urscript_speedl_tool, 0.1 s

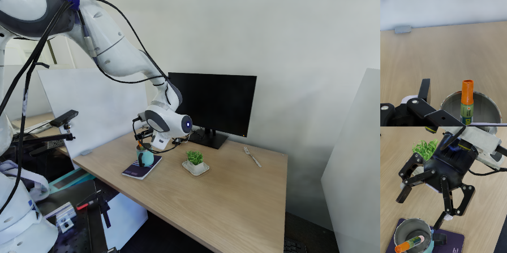R -252 356 736, -70 39 60, 65 0 76, 84. Camera 571, 0 40 92, 100 1 0

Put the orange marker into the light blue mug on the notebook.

speedl(in_tool([0.005, 0.001, 0.005, 0.00, 0.00, 0.00]), a=5)
rq_move(0)
